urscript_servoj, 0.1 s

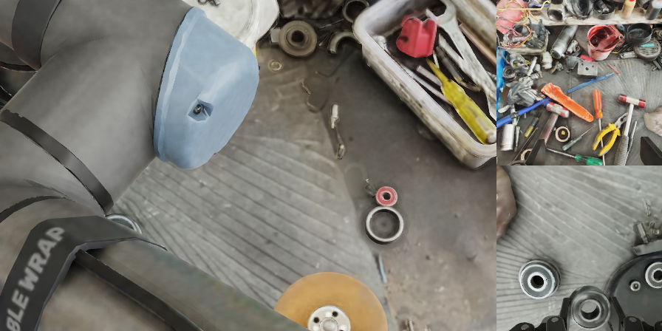R joints -53 -122 -88 -60 90 -68, 611 -18 59, -1 -1 -100, 97 24 -1, 40. L joints -44 -52 -110 -87 69 41, 372 359 427, 49 -1 -87, 0 -100 1, 88. Camera 283 -62 771, 37 -10 -92, -28 -96 -1
servoj([-0.9301, -2.1362, -1.5432, -1.0465, 1.5699, -1.1788]) # right
rq_move(138) # right
servoj([-0.7700, -0.9163, -1.9199, -1.5107, 1.2112, 0.7169]) # left
rq_move(0) # left

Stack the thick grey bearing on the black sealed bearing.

servoj([-0.8729, -2.0400, -1.7322, -0.9484, 1.5707, -1.1225]) # right
rq_move(255) # right
